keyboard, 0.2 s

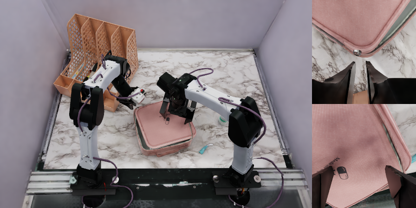R 95 859 427, 8 99 14, 95 -3 -30, 88. L -102 873 492, 50 78 -38, -57 -3 -82, 20. Camera 968, 1 87 50, 100 -1 0

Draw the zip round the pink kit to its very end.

L> d3 f3 s1
